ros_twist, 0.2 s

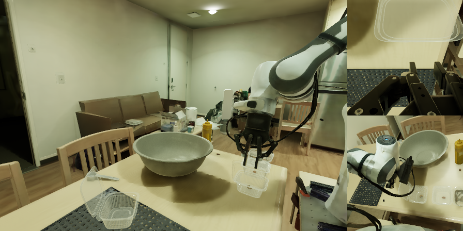R 306 162 180, 0 37 -93, -100 0 0, 30. Camera 229 747 463, 54 -81 -23, -83 -56 2

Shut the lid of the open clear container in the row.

twist: {linear: {x: -0.001, y: -0.074, z: -0.020}, angular: {x: -0.01, y: 0.00, z: 0.01}}
gripper: {position: 0.030}
